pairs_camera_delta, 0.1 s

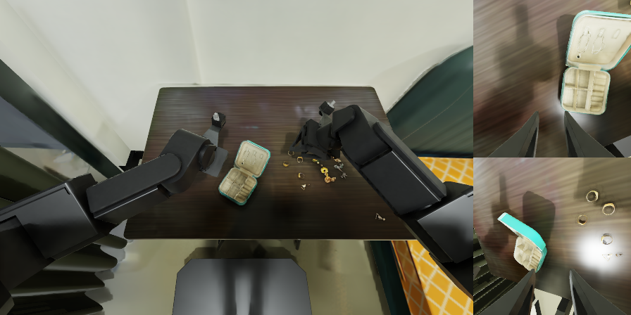R 169 -19 571, -44 29 85, 87 37 33, 38. L -64 11 566, 14 17 97, 91 37 -20, 27. Base. Camera 637, 0 -50 -87

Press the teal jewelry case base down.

R: position x=-13 y=+6 z=-1 rotation rx=+1.9 ry=-0.2 rz=+2.7 grip=-5 | L: position x=+14 y=+5 z=-3 rotation rx=+1.8 ry=+2.1 rz=+1.3 grip=-6 | base forward=+0 left=+0 turn_left=+0.0
